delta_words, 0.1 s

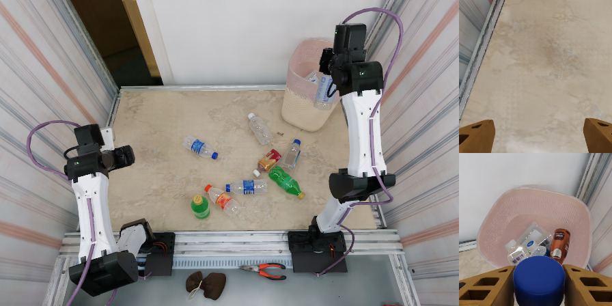R 312 512 611, 26 49 83, 96 -4 -27, 30. L -379 725 394, -17 83 53, 95 0 30, 63. Camera 962, -1 87 49, 100 1 0

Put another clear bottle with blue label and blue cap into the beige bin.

R left 1 up 3 away 2 tipaway 1 close 5 L right 0 tipaway 0 open 1
